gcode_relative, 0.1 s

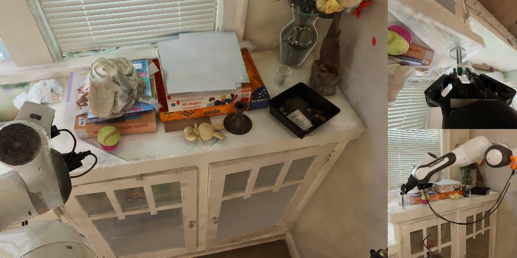R 842 187 119, 68 15 -72, -22 98 0, 35. Camera 236 -7 757, 57 -26 -78, -42 -91 0

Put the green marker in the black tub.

G91 G1 X1.4 Y0.6 Z-1.4 A0.0 B0.0 C0.0 S35.5
